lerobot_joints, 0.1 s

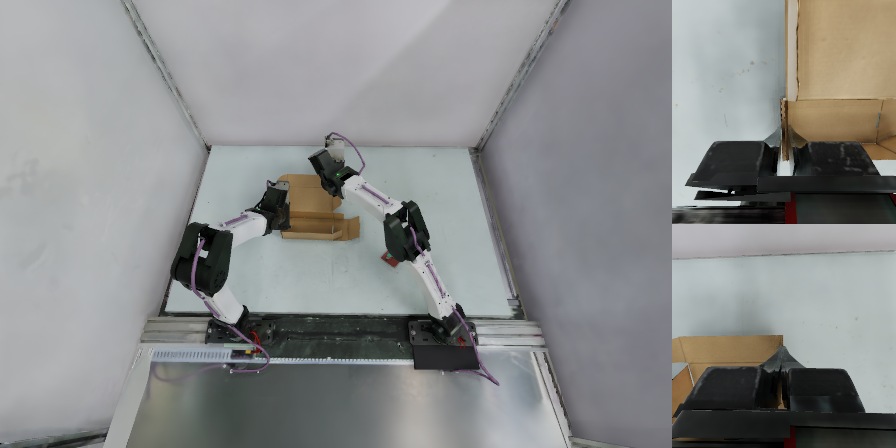R joints 40 139 124 -30 33 28, 518 26 117, 81 -4 -58, -4 -100 1, 1. L joints -18 97 51 -7 -10 -13, 372 207 45, 62 -2 -78, -4 -100 0, 8. Camera -179 2 985, 50 2 -87, 1 -100 -1
{"right_j1.pos": 39.7, "right_j2.pos": 138.9, "right_j3.pos": 124.1, "right_j4.pos": -29.8, "right_j5.pos": 33.4, "right_j6.pos": 28.1, "right_grip.pos": 1, "left_j1.pos": -18.5, "left_j2.pos": 97.0, "left_j3.pos": 51.3, "left_j4.pos": -7.5, "left_j5.pos": -10.0, "left_j6.pos": -12.8, "left_grip.pos": 9}

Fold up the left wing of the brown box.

{"right_j1.pos": 40.0, "right_j2.pos": 139.2, "right_j3.pos": 125.0, "right_j4.pos": -31.2, "right_j5.pos": 34.5, "right_j6.pos": 28.5, "right_grip.pos": 0, "left_j1.pos": -18.3, "left_j2.pos": 97.0, "left_j3.pos": 51.5, "left_j4.pos": -7.7, "left_j5.pos": -10.6, "left_j6.pos": -12.8, "left_grip.pos": 1}
